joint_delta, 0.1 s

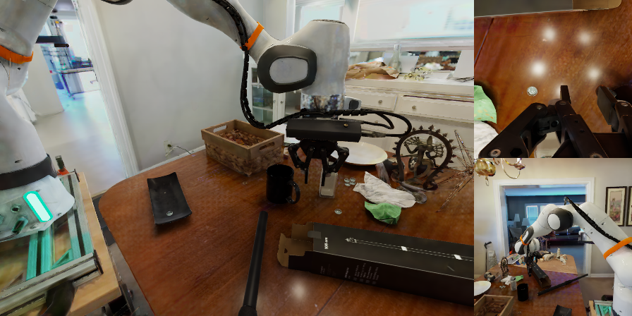R joints -19 42 -18 -93 16 134 -76, 571 -394 128, -1 -4 -100, -53 85 -3, 35. Camera 134 -689 454, 51 73 -46, 80 -59 -6

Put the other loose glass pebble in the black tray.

R464602523678511417501499
